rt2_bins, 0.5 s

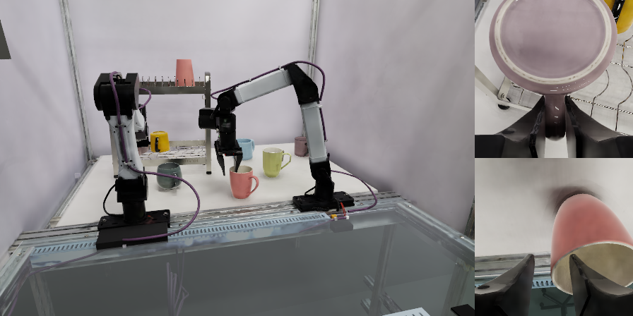R 133 -6 96, 16 -4 -99, -7 -100 2, 37. L 390 319 148, 95 15 -27, 15 -99 -1, 16. Camera -824 188 469, 92 -22 -31, -23 -97 0

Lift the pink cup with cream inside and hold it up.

0 128 128 129 126 129 128 177 146 130 103 125 147 129 255
